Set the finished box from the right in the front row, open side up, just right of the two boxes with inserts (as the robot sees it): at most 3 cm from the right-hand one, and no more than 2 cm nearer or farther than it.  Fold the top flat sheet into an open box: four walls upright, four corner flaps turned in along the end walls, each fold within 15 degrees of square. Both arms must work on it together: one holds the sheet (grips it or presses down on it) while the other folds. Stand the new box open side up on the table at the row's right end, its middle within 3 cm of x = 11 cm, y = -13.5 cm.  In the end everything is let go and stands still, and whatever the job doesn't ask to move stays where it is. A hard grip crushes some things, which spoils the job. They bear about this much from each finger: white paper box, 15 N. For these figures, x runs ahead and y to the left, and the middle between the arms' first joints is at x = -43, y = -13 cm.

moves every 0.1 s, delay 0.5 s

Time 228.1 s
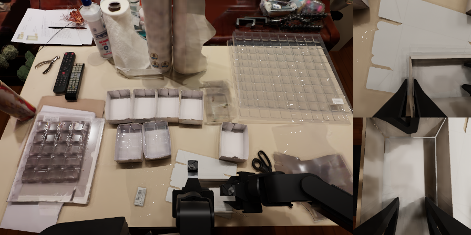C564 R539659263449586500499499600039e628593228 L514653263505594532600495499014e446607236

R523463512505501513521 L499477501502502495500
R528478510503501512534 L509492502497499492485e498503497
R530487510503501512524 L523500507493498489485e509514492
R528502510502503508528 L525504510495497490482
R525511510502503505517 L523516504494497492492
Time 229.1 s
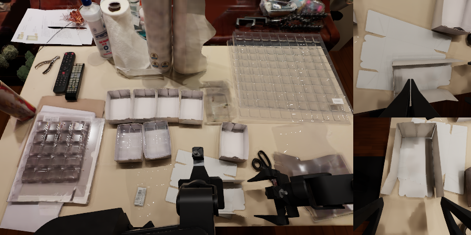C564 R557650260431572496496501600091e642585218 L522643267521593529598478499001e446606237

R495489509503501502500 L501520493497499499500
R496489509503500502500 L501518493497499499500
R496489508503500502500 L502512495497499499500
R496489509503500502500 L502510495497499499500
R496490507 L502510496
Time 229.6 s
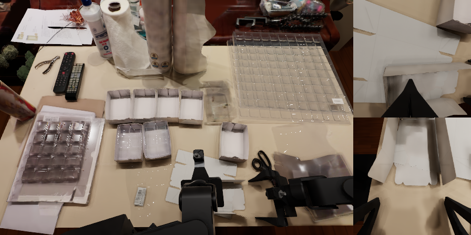C564 R560659260430572496498503600098e641589216 L524652268522594527597477500000e448613231

R497493505 L501510495e504512488
R497494504 L501511493e504512487
R498495503 L502511493
R498497502 L502509493
L501507495
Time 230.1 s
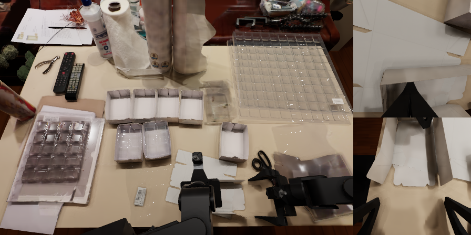C564 R560658260430571497498502600099e641590216 L524656268523594526597476501000e448616228

L501507494
L501507494
L500507494
L500507494
L500506494
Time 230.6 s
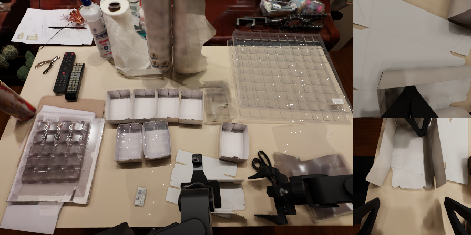C564 R559656261429570498498500600099e641589216 L524659267523594526597476501000e449619226

L501506494
L501506495
L500505496
L500505496
L500505496
L500505496
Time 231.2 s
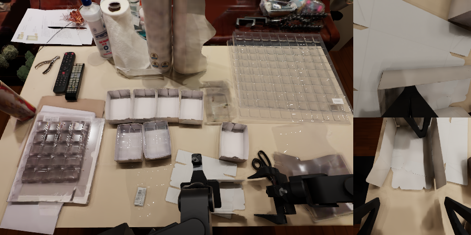C564 R559656262429570498498500600099e641590216 L524659267524594526597475502000e449619225

L500505496
L500505496
L500505496
L500505496
L499505496
L499505496
R497502494500509500500 L500505496
R494503488500517500500 L500506496
R490505474497514501500 L500506496
R493507476496510500500 L500506496
R492501490499505501500 L500506496
R492499493 L499506496
R497503497 L499506496
R500504500 L499506496
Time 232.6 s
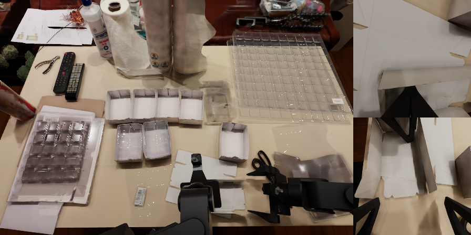C564 R556656262430571511513498599099e642591212 L524659267524594526597475502000e449619225

R500504504 L499506496
R500504505 L498506496
R501502508 L499506496
R502502506 L499506496
R502503503 L499506496
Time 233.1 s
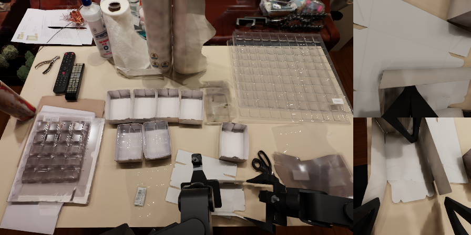C564 R554657259431571515520498598099e643593209 L524659267524593526597475502000e449619225

R501503500 L499506496
R501503500 L499506496
R500503500 L499506496
R500502500 L498506496
L499506496
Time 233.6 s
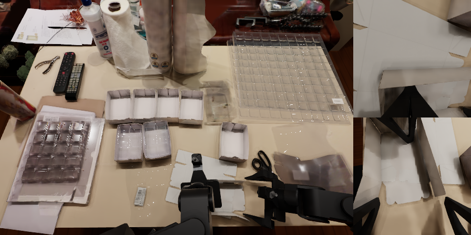C564 R554657262431571515520498598099e642594210 L524659267524593526597475502000e449619225

L499506496
L499506496
L498506496
L499506496
L499506496
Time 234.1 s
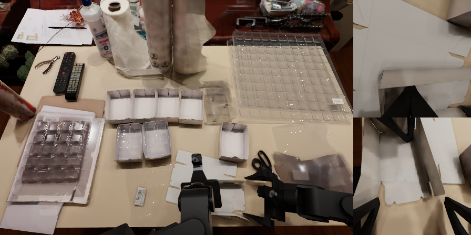C564 R554657262431571515520499598099e642593210 L524659267524593526597475502000e449619225

L499506496
L498506496
R501479499 L498506496
R502459499 L498506496
R495456494504497496488 L498506496
R494466492505496491488 L499506496
R480482478504492489473 L499506496
R474491475505490487481 L498506496
R468498470503489487472 L499506496
R467499471503489488484 L499506496
R479505481503492492488 L498506496
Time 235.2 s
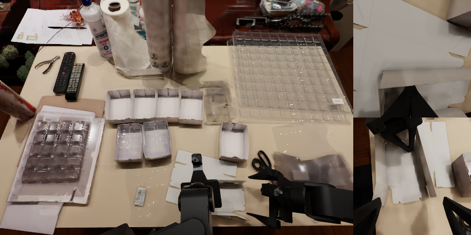C564 R554647261435575514520499598090e643590211 L524659267524593526597475502000e449619225

R487512489501495497500 L499506496
R497521495 L498506496
R501526498e495513494 L499506496
R502521495498500500480e498511492 L499506496
R502512495498501501480 L499506496
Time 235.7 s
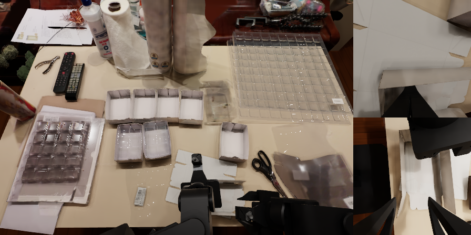C564 R543645251453588512507490599048e638593216 L524659267524593526597475502000e449619225

R502502502501501501476 L498506496
R503501503501501500487 L498506496
R503504500498500499485 L498506496
R503506499496500500493 L499506496
R502505500 L498506496
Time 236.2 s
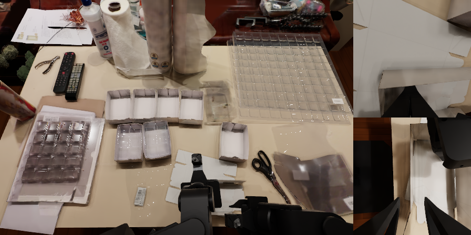C564 R541653249454588510503490599031e635597217 L524659267524593526597475502000e449619225

R502504500 L498506496
R502502500500501499515 L498506496
R502501500500501499515 L498506496
R501494499499500499515 L498506496
R501489498499500500507 L498506496
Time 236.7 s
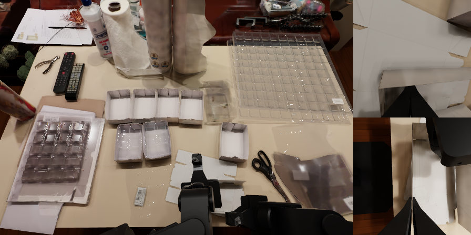C564 R541653250453588509503492600001e635598217 L524659267524593526597475502000e449619225

R506478502501499503515 L498506496
R514469502500499505512 L498506496
R530477509500501507530 L498506496
R540489512499501509524 L498506496
R541504514497502508537 L498506496
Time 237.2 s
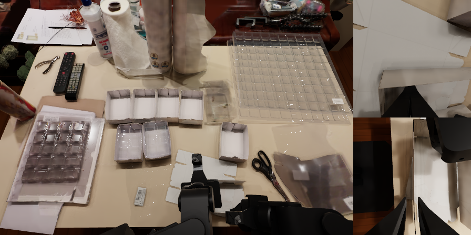C564 R542653249454588507504494600019e635597217 L524659267524593526597475502000e449619225

R539510520498503508525 L498506496
R525509514498503504514 L498506496
R519514514499504502520 L498506496
R511515512500501505519 L498506496
R513519513499502504511 L498506496
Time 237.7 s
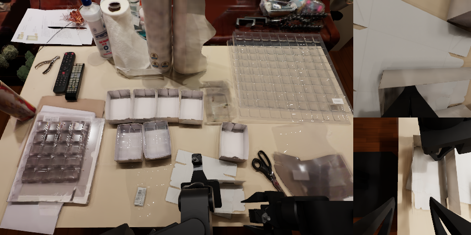C564 R549644250440580502501498600058e642590214 L524659267524593526597475502000e449619225

R508513508 L498506496
R502512503499501500505 L498506496
R499511500500500501505 L498506496
R499513499 L498506496
R501512498 L498506496
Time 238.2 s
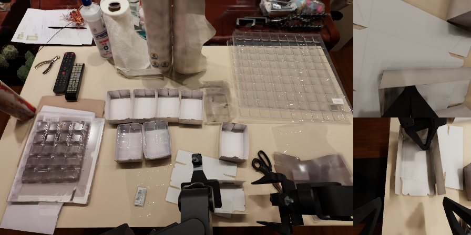C564 R557647258431572502503499600094e645587211 L524659267524593526597475502000e449619225

R501510499 L498506496
R500510499 L498506496
R499511498 L498506496
R500510498 L498506496
R501507497e498507495 L498506496
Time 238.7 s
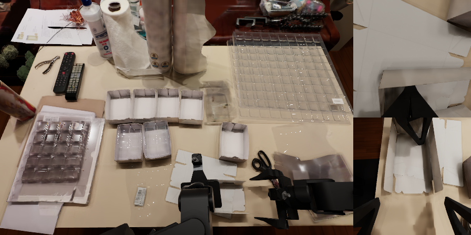C564 R558652260429571503504500600098e643590212 L524659267524593526597475502000e449619225

R502505496e500506495 L498506496
R501503497 L498506496
R501502498 L499506496
R501502499 L498506496
R501502498 L498506496
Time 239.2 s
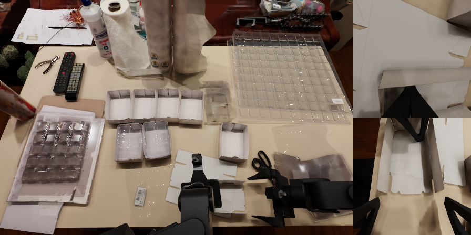C564 R557655261429571503504500600098e642591212 L524659267524593526597475502000e449619225

L498506496
L498506496
L498506496
L498506496
L498506496
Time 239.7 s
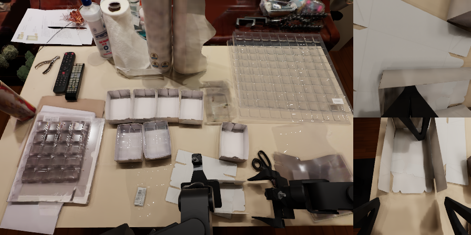C564 R558656260429571503504500600098e642593211 L524659267524593526597475502000e449619225

L498506496
L498506496
R495502501 L498506496
R490505503 L498506496
R483504501 L498506496
R481503501 L498506496
R487502499499500501487 L498506496
R490501499500500501487 L498506496
R494501498500500501476 L498506496
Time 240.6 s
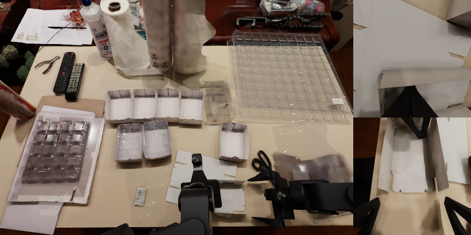C564 R557656260430571503504500600098e641593211 L524659267524593526597475502000e449619225

R495500496499499501485 L498506496
R494500496499499501477 L498506496
R494500497500499500486 L498506496
R492500497499499500478 L498506496
R490499497499499501487 L498506496
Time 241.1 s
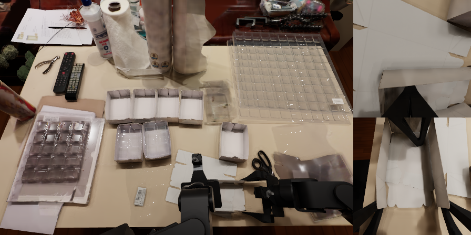C564 R552657261430571504505499600082e638596213 L524659267524593526597475502000e449619225

R489499497499499501482 L498506496
R489499498500499501490 L498506496
R489499497500499501489 L498506496
R489499496499499501495 L498506496
R489500496 L498506496
